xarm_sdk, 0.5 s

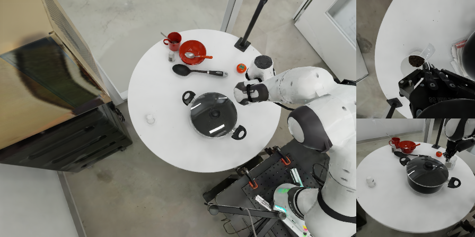R 527 -201 80, -4 -10 -99, 15 98 -11, 3. Camera 355 367 1170, 23 -15 -96, -56 -83 0
arm.set_servo_cartesian([527.3, -201.1, 80.3, -173.8, -1.4, 171.1])
arm.set_gripper_position(34)

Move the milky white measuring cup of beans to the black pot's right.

arm.set_servo_cartesian([532.3, -201.8, 67.3, -174.9, -0.4, 170.7])
arm.set_gripper_position(2)
